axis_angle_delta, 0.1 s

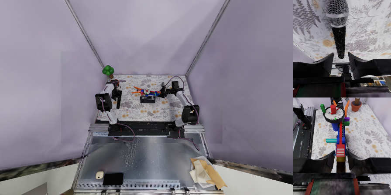R 317 -129 194, 14 94 -32, 99 -16 -3, 46. L 316 342 68, 2 -1 -100, 1 -100 1, 53. Camera -175 -4 972, 50 0 -87, 1 -100 0

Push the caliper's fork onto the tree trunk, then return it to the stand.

right position: 2.1 3.8 0.8; rotation: -0.12 -0.09 -0.99 11.2; gripper: 0.0
left position: 0.0 0.0 0.0; rotation: 0.35 -0.89 -0.29 0.1; gripper: 5.3
